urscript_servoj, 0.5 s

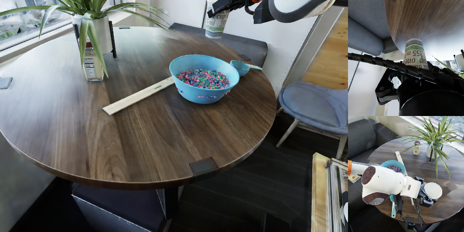R joints -11 -1 -7 -126 3 177 -4, 668 -212 128, 73 -23 -64, 29 96 -1, 82. Camera 431 498 294, 33 -67 -67, -85 -51 9
servoj([-0.1870, -0.0243, -0.1163, -2.2022, 0.0470, 3.0839, -0.0755])
rq_move(19)

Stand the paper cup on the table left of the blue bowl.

servoj([-0.1733, -0.0391, -0.1328, -2.2142, 0.0174, 3.0736, -0.0351])
rq_move(18)
